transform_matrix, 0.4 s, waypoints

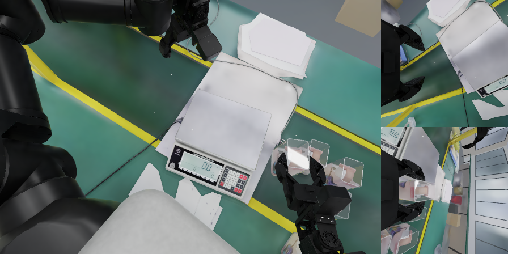R 501 -20 214, 65 64 -41, 70 -71 0, 67. L 430 447 273, 1 21 -98, -99 11 1, 84. Camera 154 34 884, 22 29 -93, 80 -61 0
right matrix: 0.296 0.700 0.650 0.501 0.290 -0.714 0.637 -0.020 0.910 0.001 -0.415 0.214; gripper: 0.067
left matrix: -0.107 -0.994 0.013 0.430 -0.971 0.107 0.213 0.447 -0.213 0.010 -0.977 0.273; gripper: 0.084

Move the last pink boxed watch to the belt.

right matrix: 0.324 0.630 0.706 0.504 0.264 -0.777 0.572 -0.057 0.908 0.001 -0.418 0.172; gripper: 0.053
left matrix: -0.106 -0.994 0.015 0.430 -0.972 0.107 0.211 0.447 -0.212 0.008 -0.977 0.273; gripper: 0.083
